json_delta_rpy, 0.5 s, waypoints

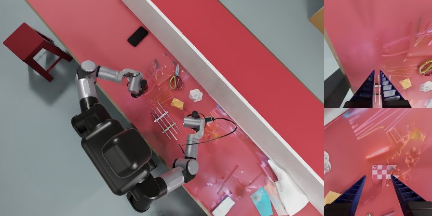R 479 -134 34, 29 -12 -95, -42 -91 -1, 74. L 277 270 103, 0 0 -100, 100 -2 0, 17. Camera 211 -63 1498, 9 12 -99, 80 -60 0

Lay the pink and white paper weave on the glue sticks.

{"right": {"position": {"x": -2.3, "y": -2.6, "z": -19.9}, "rotation": {"roll": -0.4, "pitch": 0.3, "yaw": -0.1}, "grip": 0.71}, "left": {"position": {"x": -0.1, "y": 0.0, "z": -0.1}, "rotation": {"roll": 0.0, "pitch": -0.1, "yaw": -0.2}, "grip": 0.18}}
